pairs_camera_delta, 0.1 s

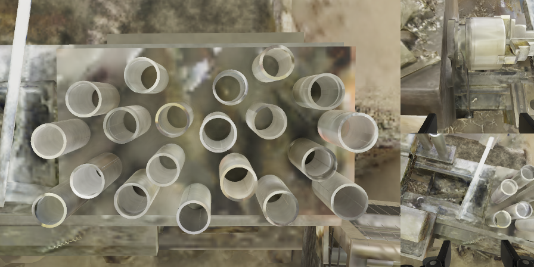R -300 189 629, -6 -38 92, 97 -25 -4, 58. L -1119 296 613, 2 -54 84, 100 0 -2, 88. Camera 1008, -2 7 -100

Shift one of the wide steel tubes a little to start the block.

R: position x=+50 y=-38 z=+18 rotation rx=-3.6 ry=+1.5 rz=-4.8 grip=+1
